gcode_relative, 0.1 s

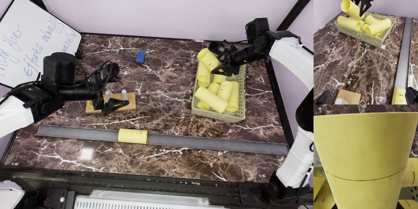R 473 -259 136, 24 59 -77, 94 -33 5, 52. L 310 103 219, 27 -84 -47, -95 -32 1, 90. Camera 0 5 724, 45 -3 -89, -2 -100 2

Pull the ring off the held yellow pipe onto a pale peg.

T1 G91 G1 X-5.5 Y12.9 Z2.1 A-0.1 B-0.3 C2.4 S11.7
T2 G91 G1 X0.0 Y0.0 Z0.0 A0.0 B0.0 C0.0 S90.8
